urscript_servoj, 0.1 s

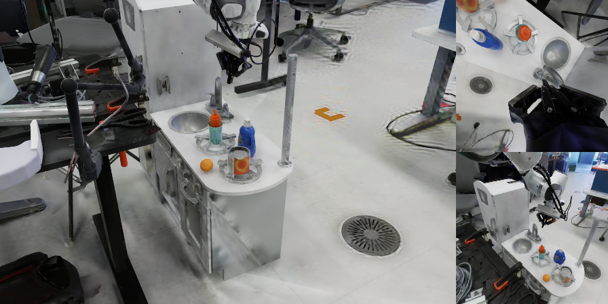R joints -3 71 12 -65 -4 129 -25, 710 99 176, -12 16 -98, -48 85 20, 0. Camera 125 -1155 791, 35 76 -55, 91 -42 0
servoj([-0.0552, 1.2447, 0.2113, -1.1273, -0.0651, 2.2600, -0.4424])
rq_move(255)

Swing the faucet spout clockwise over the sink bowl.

servoj([-0.1248, 1.2605, 0.2750, -1.2451, -0.0284, 2.4981, -0.5251])
rq_move(254)
